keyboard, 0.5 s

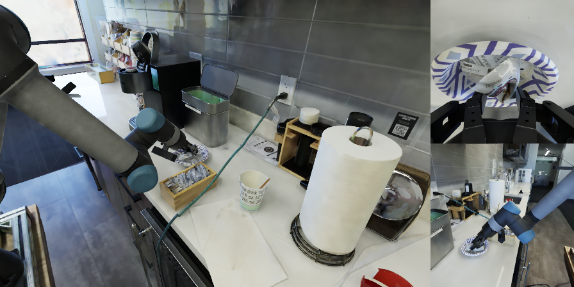R -95 507 751, 34 75 56, -85 0 52, 40. Camera 552, 1 53 85, 100 -2 0

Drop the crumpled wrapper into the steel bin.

> a9 r126 w53 k6 e17 j6 x39
